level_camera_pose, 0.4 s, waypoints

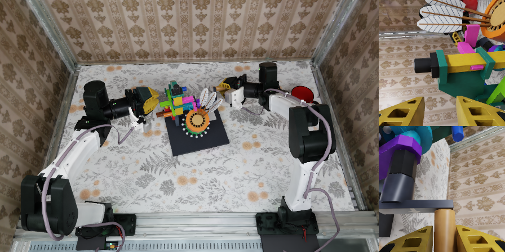R 105 811 632, -89 30 35, -12 -88 46, 18. L -125 687 499, 90 15 42, -14 99 -6, 26. Camera 965, -2 87 50, 100 2 0
R526703408411530535488412546018 L469672375590515542486599494026

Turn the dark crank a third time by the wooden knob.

R527709411414535537488415552015
